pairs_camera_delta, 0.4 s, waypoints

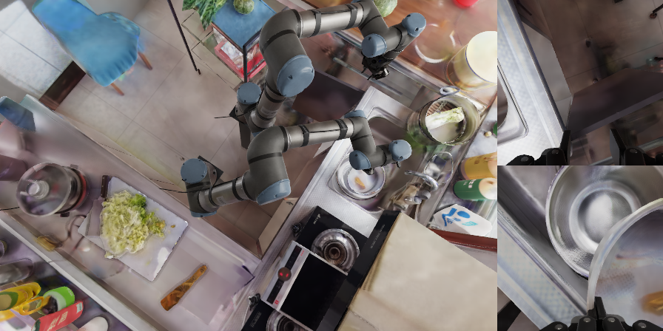R 539 -7 1119, 0 16 99, 27 95 -15, 4. L 560 -432 1083, -1 16 99, -59 -80 13, 40. Camera 1888, 0 -16 -99

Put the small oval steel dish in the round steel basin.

R: position x=+74 y=-9 z=+149 grip=-4 | L: position x=+0 y=+0 z=+0 rotation rx=+0.1 ry=+0.1 rz=+0.0 grip=+1
